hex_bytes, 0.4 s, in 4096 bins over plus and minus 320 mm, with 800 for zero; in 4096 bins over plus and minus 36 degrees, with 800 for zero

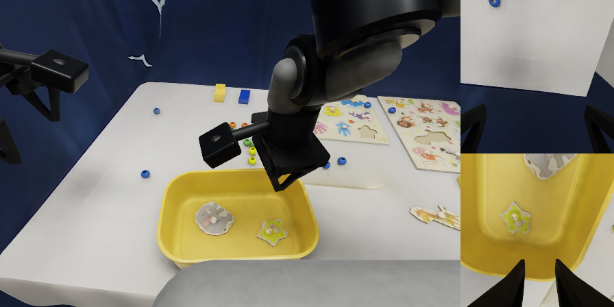R 70 277 217, -1 100 0, -24 0 97, 28. L -279 210 243, 0 100 -4, 0 -4 -100, 90. Base. Camera 390, 0 72 70, 100 0 0

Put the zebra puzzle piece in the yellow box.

75F9FB7476A39E87ADAB9800800800800800800014800800800
